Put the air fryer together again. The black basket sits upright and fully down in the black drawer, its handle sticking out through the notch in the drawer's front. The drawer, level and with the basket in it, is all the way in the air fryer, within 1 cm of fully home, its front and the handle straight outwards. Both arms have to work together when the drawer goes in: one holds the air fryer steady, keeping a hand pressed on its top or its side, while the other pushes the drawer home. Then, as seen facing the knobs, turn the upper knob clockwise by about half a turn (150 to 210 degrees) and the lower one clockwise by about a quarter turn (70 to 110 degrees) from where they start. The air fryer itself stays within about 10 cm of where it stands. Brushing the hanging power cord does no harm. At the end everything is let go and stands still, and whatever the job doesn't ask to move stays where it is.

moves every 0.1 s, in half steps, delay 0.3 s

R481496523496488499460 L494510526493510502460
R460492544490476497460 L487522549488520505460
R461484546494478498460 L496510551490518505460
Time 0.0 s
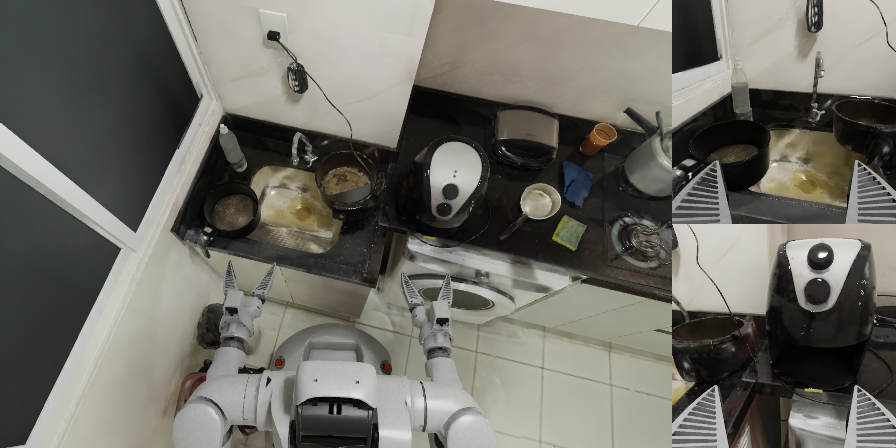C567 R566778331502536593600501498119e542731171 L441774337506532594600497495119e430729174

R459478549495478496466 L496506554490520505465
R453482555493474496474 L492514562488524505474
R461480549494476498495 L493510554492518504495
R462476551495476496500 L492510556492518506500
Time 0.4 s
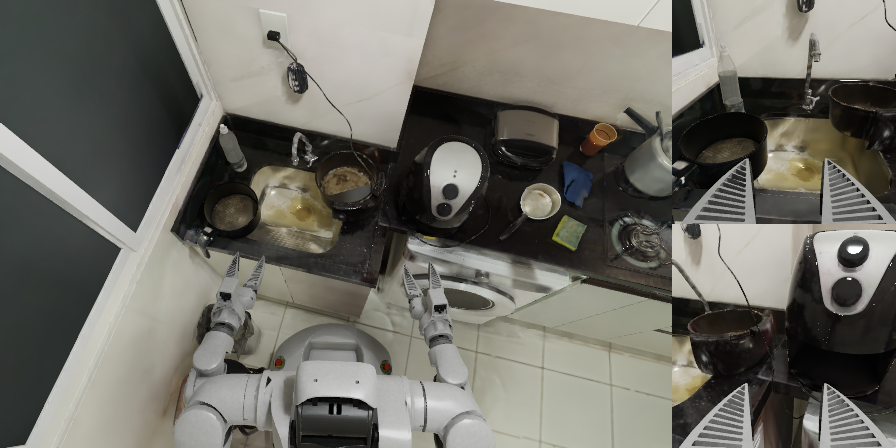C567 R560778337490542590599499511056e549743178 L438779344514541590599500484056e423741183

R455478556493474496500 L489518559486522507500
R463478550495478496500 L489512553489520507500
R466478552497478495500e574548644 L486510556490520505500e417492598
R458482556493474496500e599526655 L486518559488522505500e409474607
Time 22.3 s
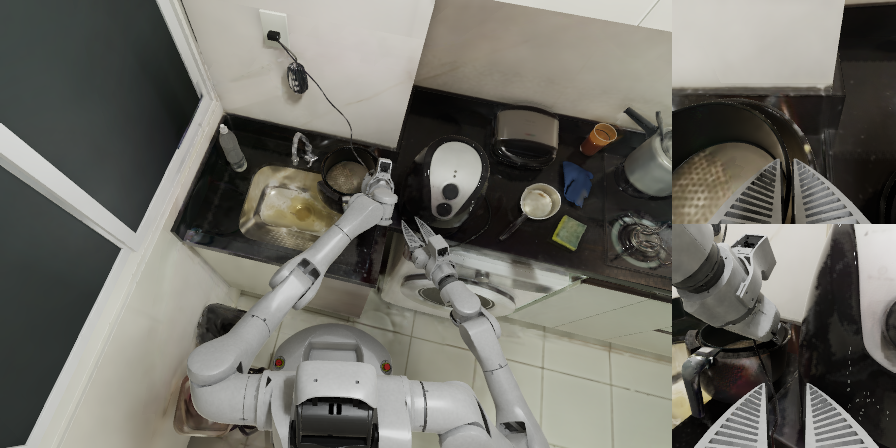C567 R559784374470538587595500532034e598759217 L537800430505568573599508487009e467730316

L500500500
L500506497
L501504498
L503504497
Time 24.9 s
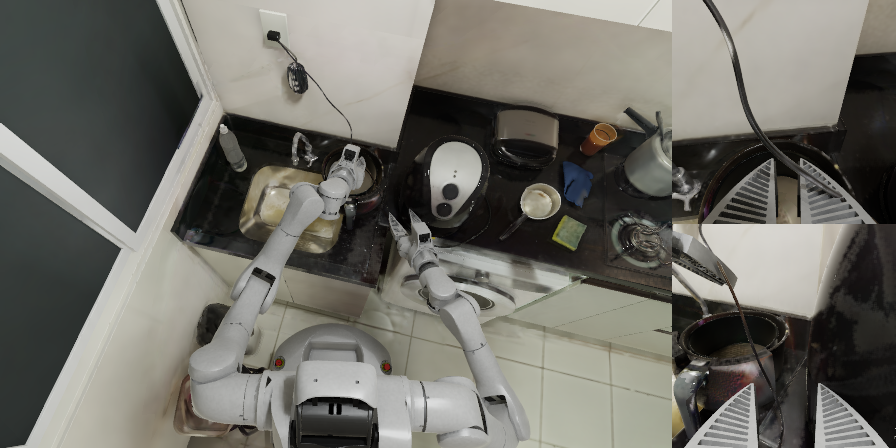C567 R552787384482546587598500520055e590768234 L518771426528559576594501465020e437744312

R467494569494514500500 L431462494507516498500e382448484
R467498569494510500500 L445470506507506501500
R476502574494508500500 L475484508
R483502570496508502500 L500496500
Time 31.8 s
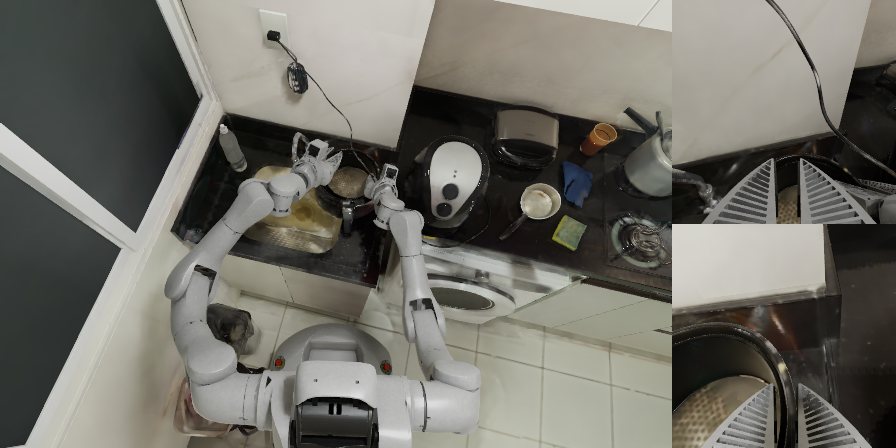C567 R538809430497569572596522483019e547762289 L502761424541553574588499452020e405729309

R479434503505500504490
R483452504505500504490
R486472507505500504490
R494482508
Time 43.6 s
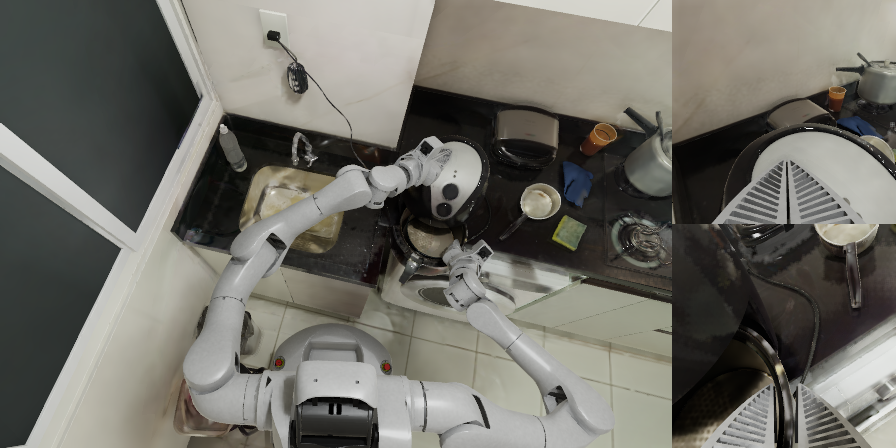C567 R604802362524573564572531438019e622732233 L584738409568544559565499424000e449709327

R505492507 L498510499
R505494507 L498510499
R505494507 L498510499
R503494505 L498510499
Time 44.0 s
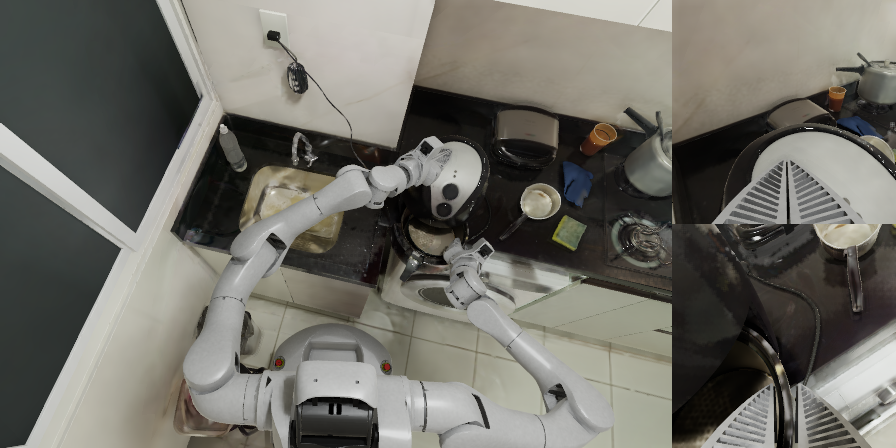C567 R604802363524573564572531438019e622732234 L584738409568544559565499424000e449709327

R502494504 L498510499
R503496503 L498510499
R503498505 L498510499
R505498510 L498510499
R504500511 L498510499
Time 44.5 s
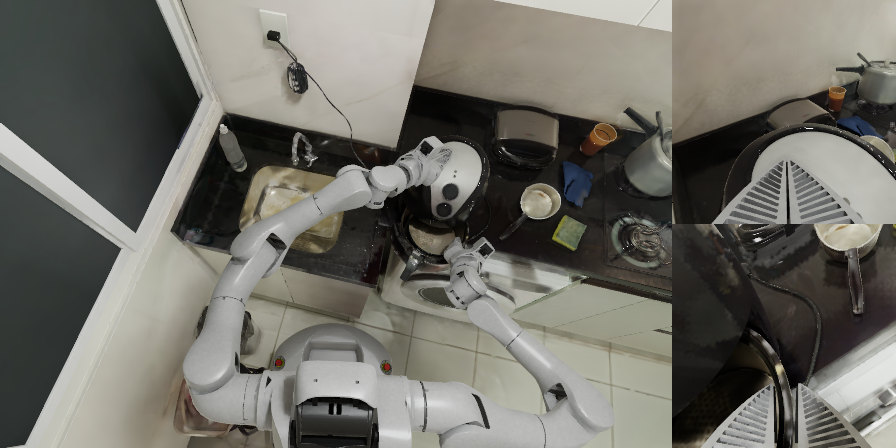C567 R605801364525573564572531438019e623732234 L584738409568544559565499424000e449709327

R504498511 L498510499
R502498513e495516503 L498510499
R502500513e493518502 L498510499
R505496512 L498510499
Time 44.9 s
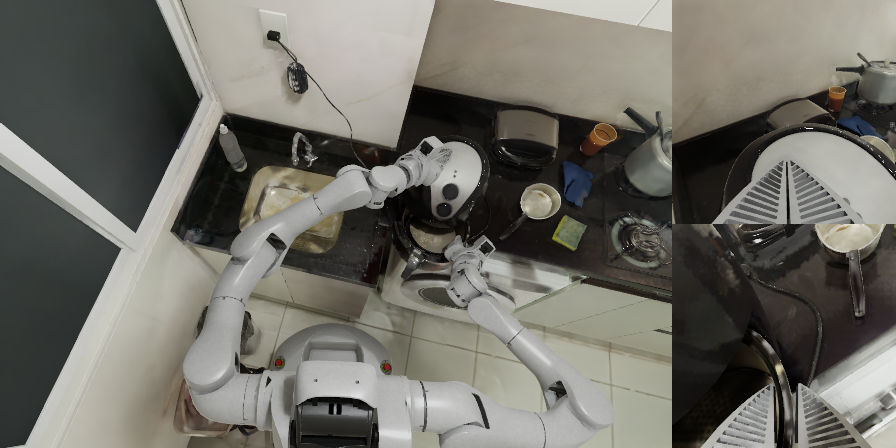C567 R605801365525573564572531438019e623732236 L584738409568544559565499424000e449709327

R507494514 L498510499
R504500508 L498510499
R502500510501500498490 L498510499
R502500513e495514503 L498510499
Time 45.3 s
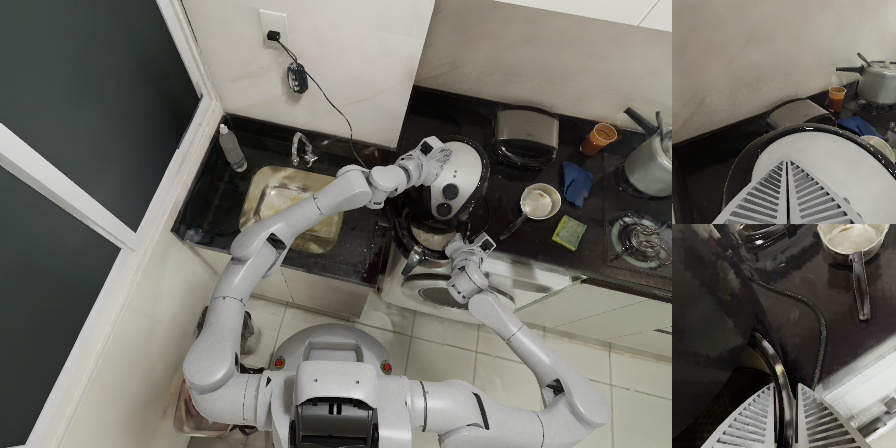C567 R606801367525573564572531438019e622734237 L584738409568544559565499424000e449709327

R504496514e495516503 L498510499
R507494514 L498510499
R507498511 L498510499
R505500510 L498510499
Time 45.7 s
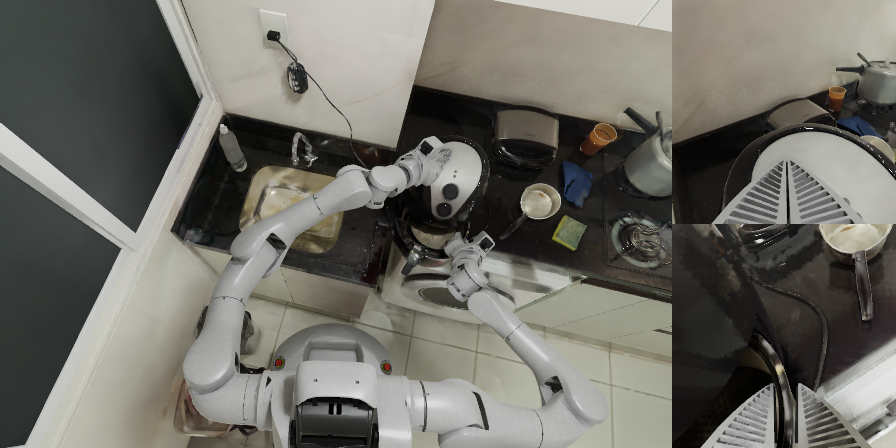C567 R606802369525573564572531438019e622734238 L584738409568544559565499424000e449709327

R502500510 L498510499
R501502511 L498510499
R502504510e495514503 L498510499
R502502510e493514502 L498510499
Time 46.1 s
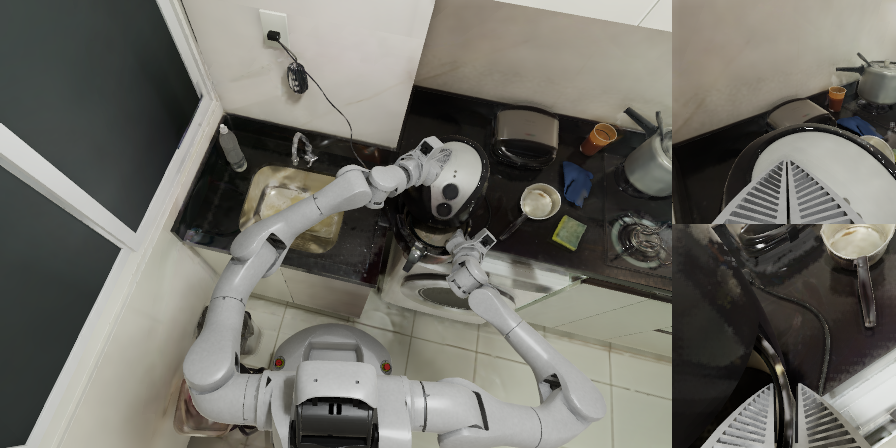C567 R607801371525572564572531437019e621736239 L584738409568544559565499424000e449709327

R500502506 L498510499
L498510499
L498510499
L498510499
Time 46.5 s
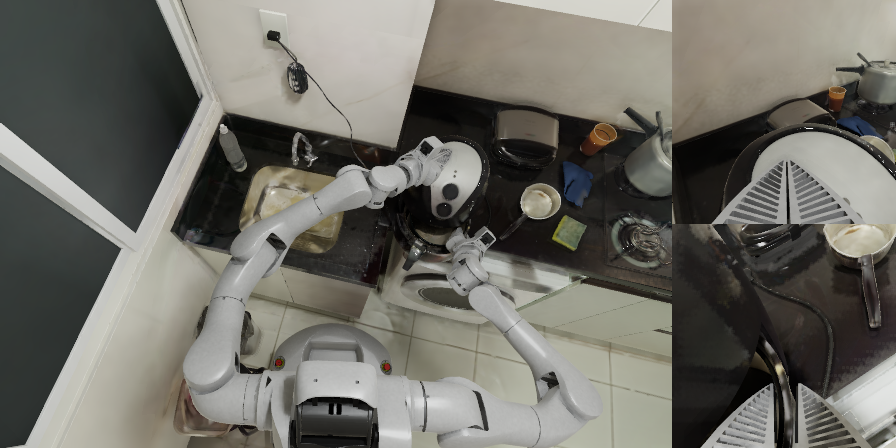C567 R607802372525572564572531438019e621737240 L584738409568544559565499424000e449709327

L498510499
L498510499
L498510499
L498510499
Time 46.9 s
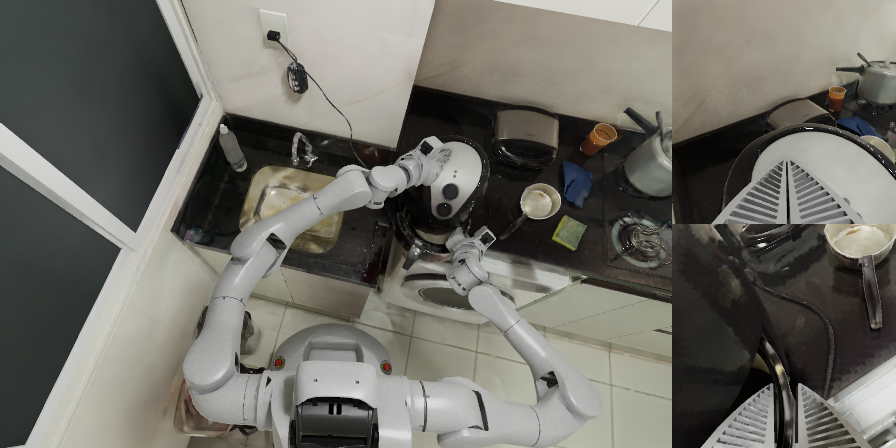C567 R607802373525572565572531438019e621737241 L584738409568544559565499424000e449709327

R500502500 L498510499
R500504500 L498510499
R502506501 L498510499
R500500500 L498510499
R500500500 L498510499
L498510499
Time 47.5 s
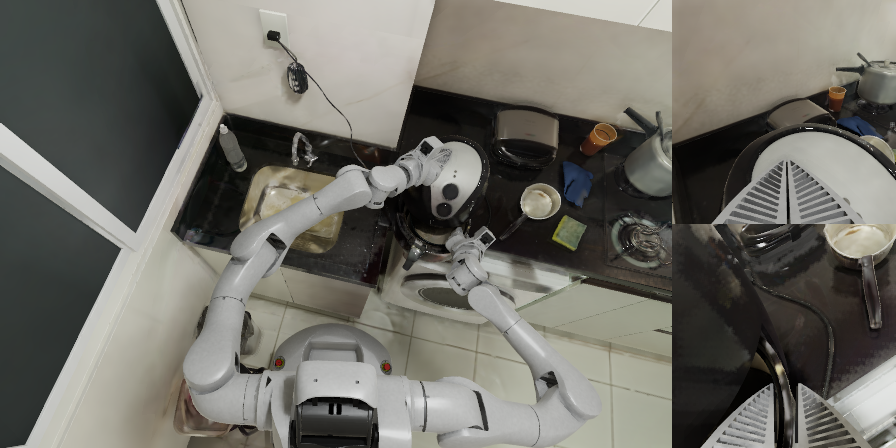C567 R608802373525572565572531438019e621738241 L584738409568544559565499424000e449709327

L498510499
R497494495500498500514 L498510499
R495490490500496500509 L498510499
R485482477500494500515 L498510499
R480480465498490499508 L498510499
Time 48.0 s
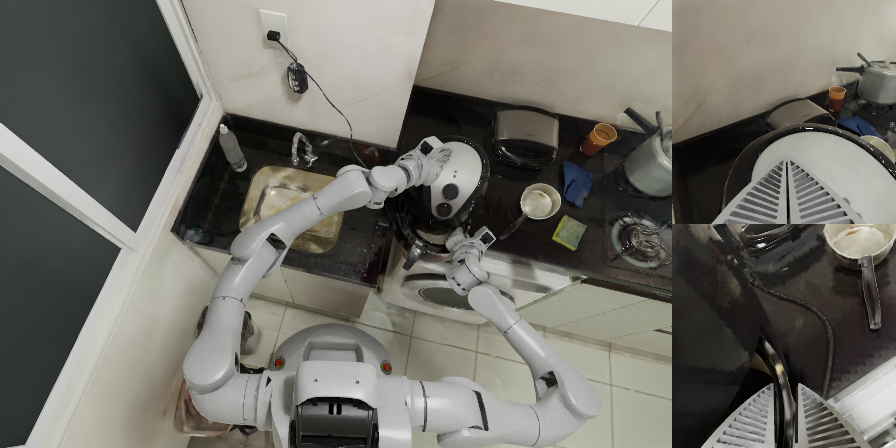C567 R608803373525572565572530438018e620738241 L584738409568544559565499424000e449709327

R474480454497486497506 L498510499
R470482446497486497500 L497510497
R468482436500482494500 L497510497
R470478430503478490500 L498510499
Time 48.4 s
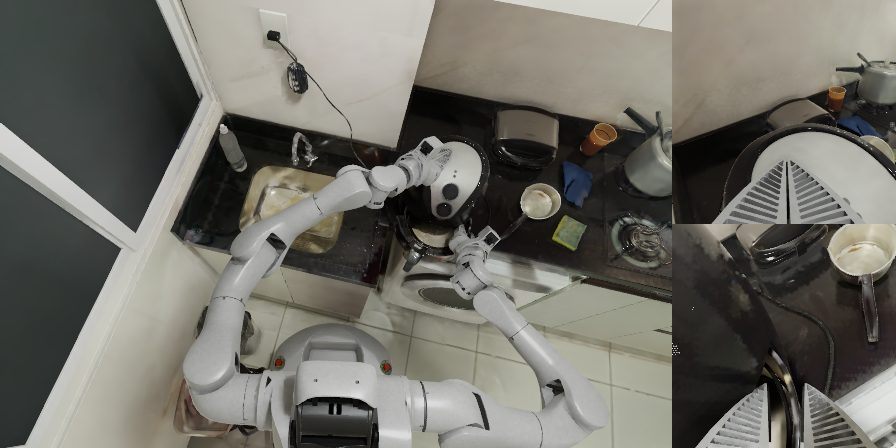C567 R607794371524570568575531442031e621735235 L584738409568543559565499424000e449709327

R456496426506482487529 L498510499
R444510427507490485529e486486427 L498510499
R437508436509494487516e490480444 L498510499
R437508439509494487500 L498510499
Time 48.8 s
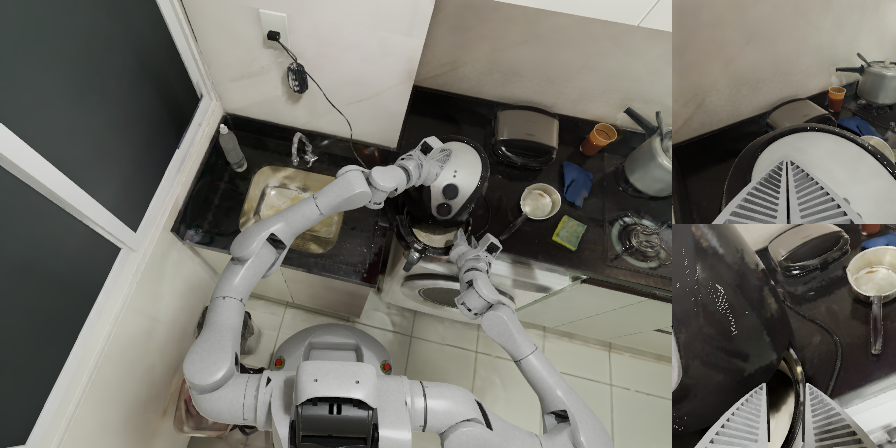C567 R602784362520564575584528454039e619735222 L584738409568543559565499424000e449709327

R437504444510494485500 L497510497
R439502445513496485500 L497510497
R463500466506500492500e430554440 L498510499
R465504476508504494500e403568444 L498510499
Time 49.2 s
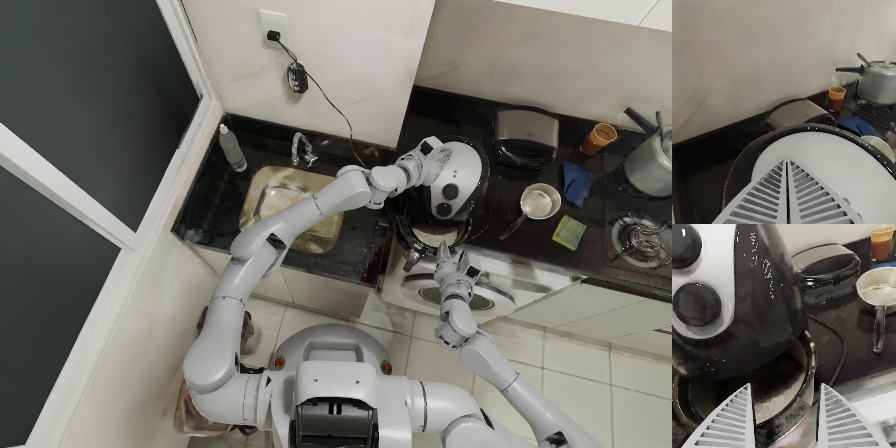C567 R592783353522555580589522460061e616734211 L584738409568543559565499424000e449709327

R448510472510504488500 L498510499
R435516468512506489500 L498510499
R465506483508504494500e420528464 L498510499
R465516483506506492500e425522471 L498510499
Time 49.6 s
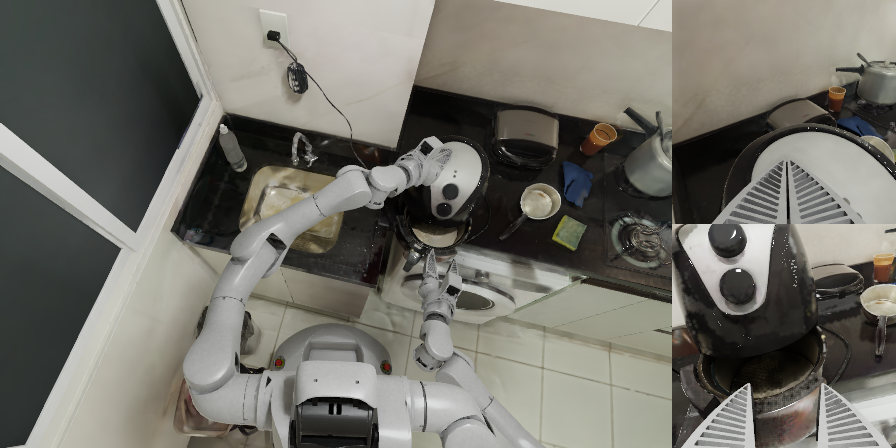C567 R581784344527545585592515463061e600745198 L584738409568543559565499424000e449709327

R448524474508508488500 L498510499
R435528474510508488500 L498510499
R465514489508504494500e433508480 L497510497
R472532492506508492500e422512487 L497510497
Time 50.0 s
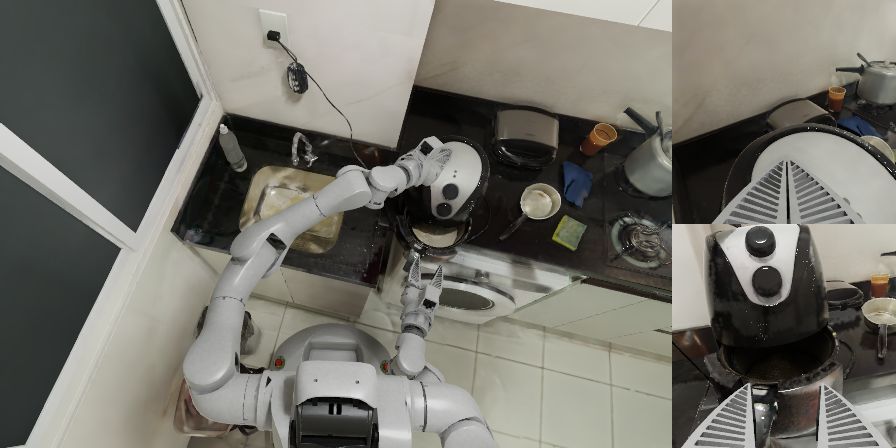C567 R570785339532536588592510462061e583751191 L584738409568543559565499424000e449709327

R469544490508510488500 L498510499
R462550492508510491500 L498510499
R479528498507508495500e428508499 L498510499
R489526504503506497500e426500495 L498510499
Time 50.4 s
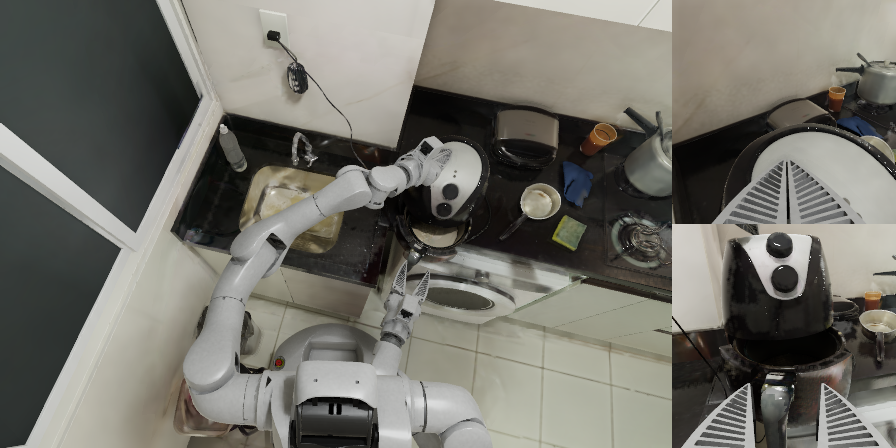C567 R562789337539527588591505459061e569754188 L584738409568543559565499424000e449709327

R497534500500506497500 L498510499
R497532500503506497500 L498510499
R497522503503506497500e446498504 L498510499
R495518503e436492498 L497510497
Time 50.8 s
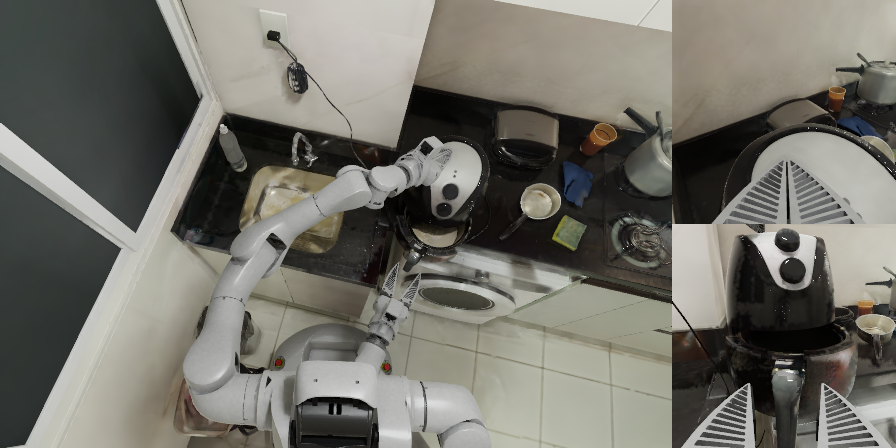C567 R558795337544521588589502455061e556757189 L584738409568543559565499424000e449709327

R498520496500504500500 L497510497
R497518495 L498510499
R500516497501504498500e452490501 L498510499
R500512500e441486502 L498510499
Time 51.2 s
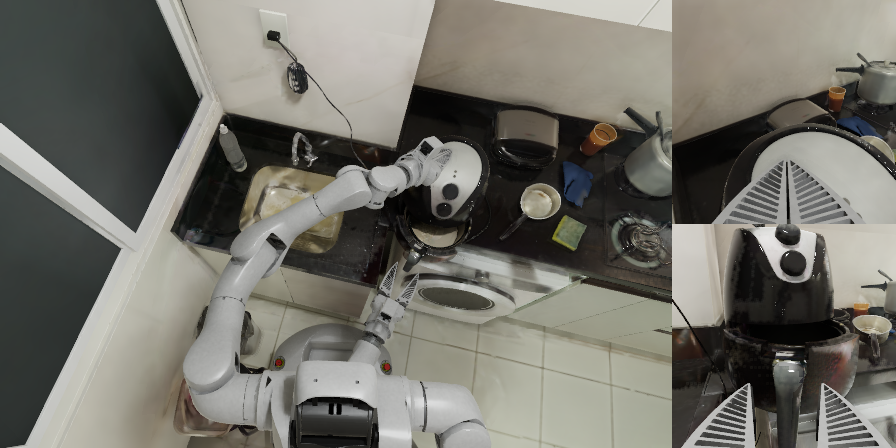C567 R557799339546518587588501453061e547757191 L584738409568543559565499424000e449709327

R497520495 L498510499
R497514495 L498510499
R498506496e472488499 L497510497
R500502497e472488499 L497510497
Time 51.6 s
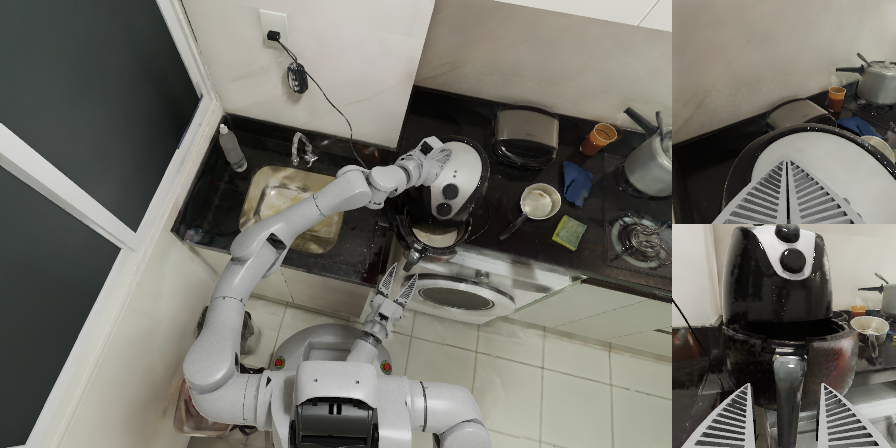C567 R557801339548516586587500451061e540756192 L584738409568543559565499424000e449709327

R499508492 L498510499
R500506494 L498510499
R500506494 L498510499
R498504496 L498510499
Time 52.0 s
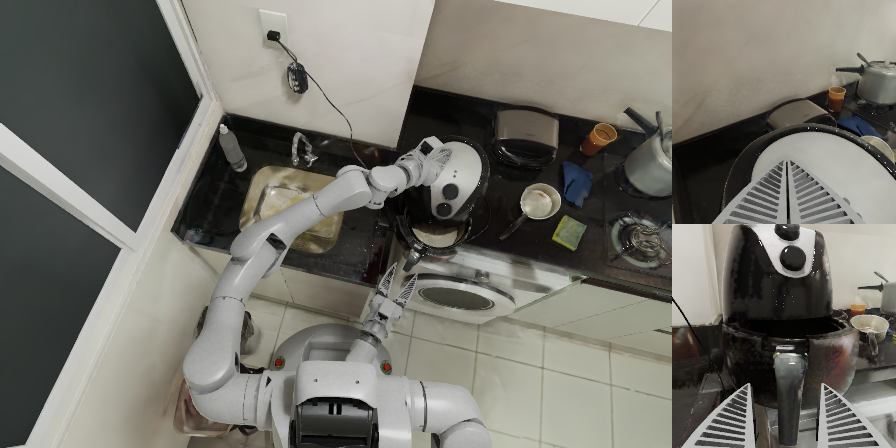C567 R557801339548516586587501451061e536755192 L584738409568543559565499424000e449709327

R500504497 L498510499
L498510499
L497510497
L497510497
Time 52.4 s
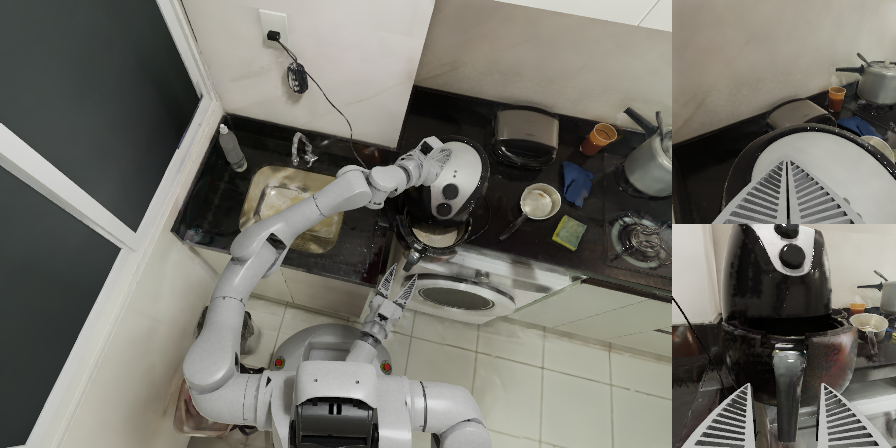C567 R557802339548517586587500451061e536755192 L584738409568543559565499424000e449709327

L498510499
R509506511500502500500 L498510499
R516512521498504499500 L498510499
R521512531e477512527 L498510499
R519510530500504500500e478510526 L498510499
R510504519 L498510499
R509500518 L497510497
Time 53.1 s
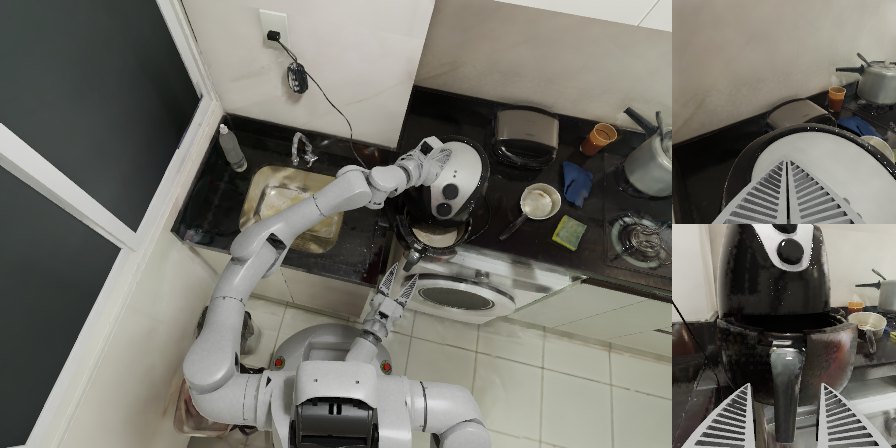C567 R559804341550517585586500450061e535756193 L584738409568543559565499424000e449709327

R511502518 L497510497
R509504518 L498510499
R505502512 L498510499
R505502510 L498510499
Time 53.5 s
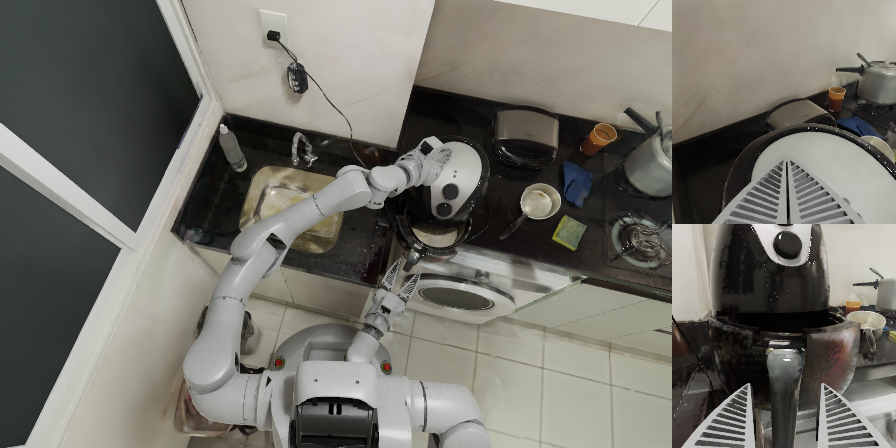C567 R561805344551517584586500448061e532757197 L584738409568543559565499424000e449709327

R507502511 L498510499
R507502514 L497510497
R507504514 L497510497
R507504514 L498510499
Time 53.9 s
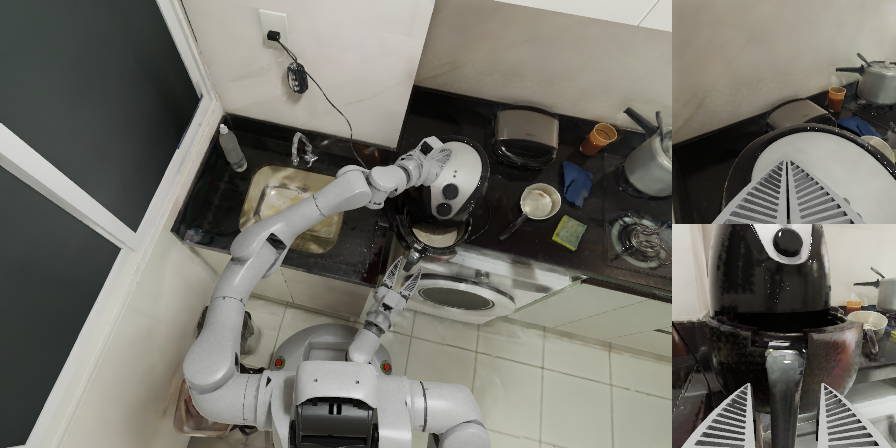C567 R562805346551517584586500448061e532758198 L584738409568543559565499424000e449709327

R505502510500500500460 L498510499
R502500507500500500460 L498510499
R502500504499500502460 L498510499
R502500504499500502469 L498510499
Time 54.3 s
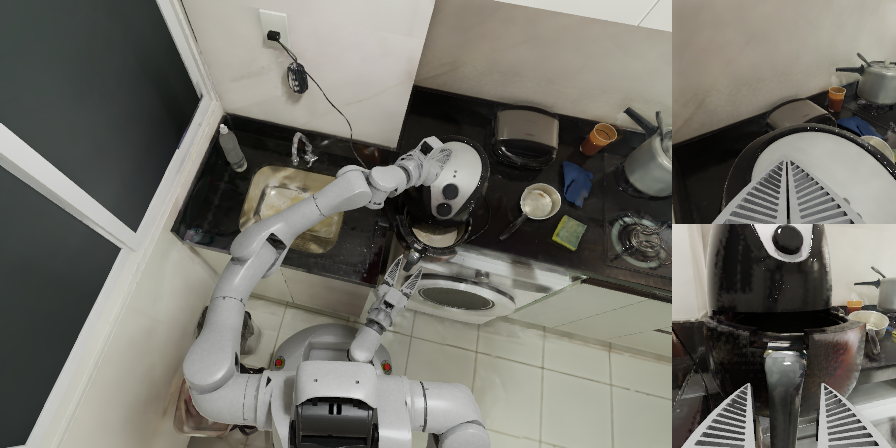C567 R563805347551517584586500448052e532759199 L584738409568543559565499424000e449709327

R500502503500500500469 L497510497
R500502503498500499469 L497510497
L498510499
L498510499
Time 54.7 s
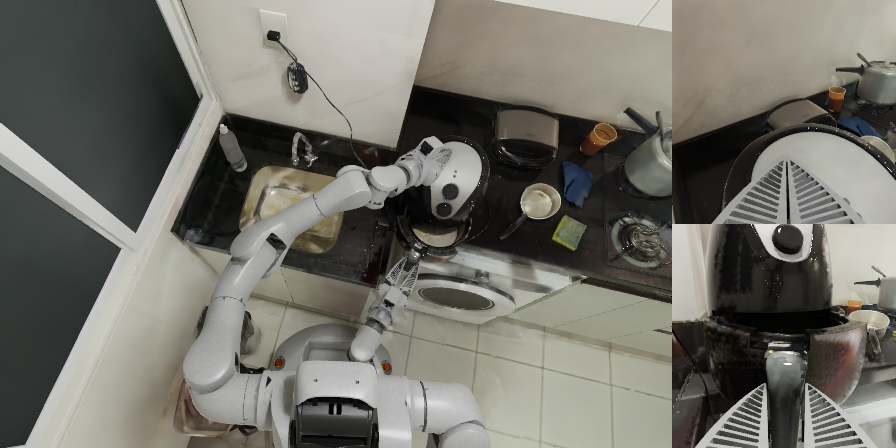C567 R563805348551517584586500448032e532759199 L584738409568543559565499424000e449709327

L498510499
L498510499
L498510499
L498510499
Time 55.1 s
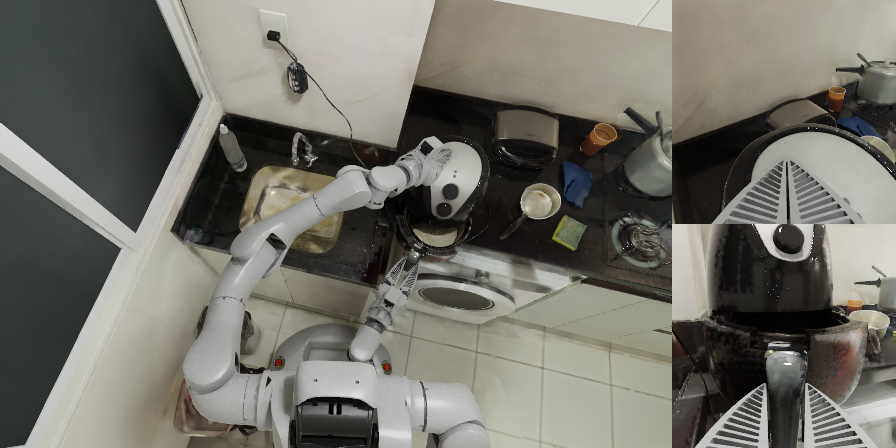C567 R563805348551517584586500448032e533759199 L584738409568543559565499424000e449709327

L498510499
L497510497
R506488500497494500490 L497510497
R510474498495488503490 L498510499
R514466493495486503490 L498510499
R514464493493488502490 L498510499
R521474494496480502490 L498510499
R527482496499472502490 L497510497
R531490497498468499490 L497510497
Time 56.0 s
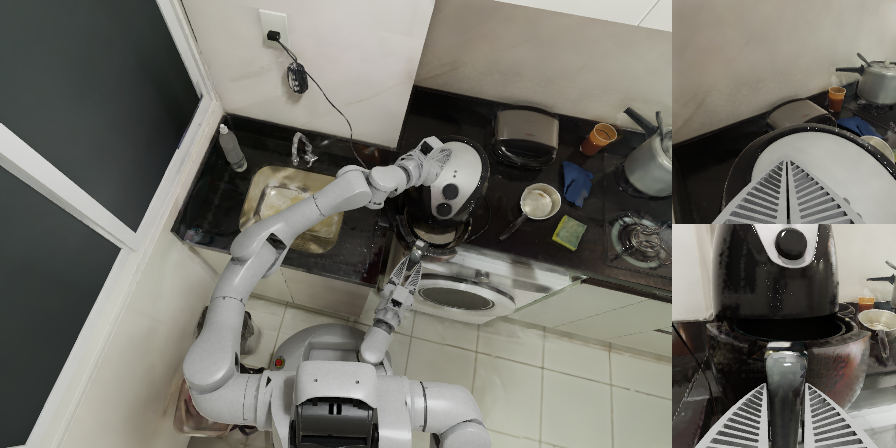C567 R565802348545521587589500454032e535757195 L584738409568543559565499424000e449709327

R528492501500468497490 L498510499
R523492507501474498490 L498510499
R520490514501480498490 L498510499
R513488524503488500490 L498510499
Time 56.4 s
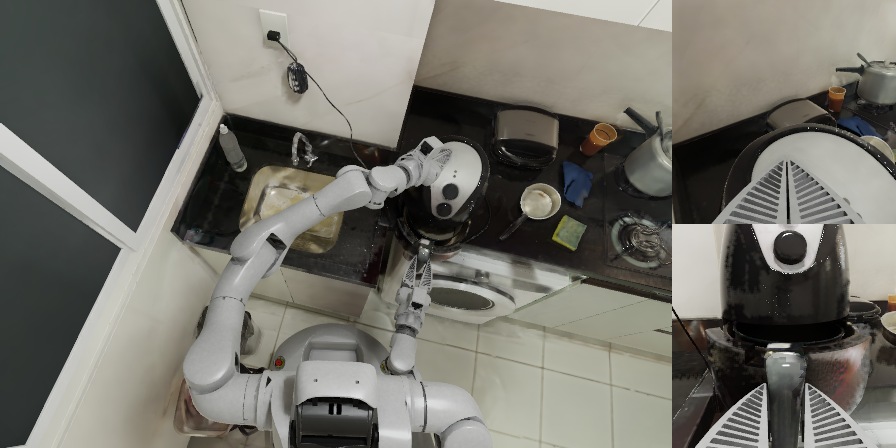C567 R570799348529524593595501469032e547754187 L584738409568543559565499424000e449709327

R505490531 L497510497
R503492534 L497510497
R506490536 L498510499
R507490535 L498510499
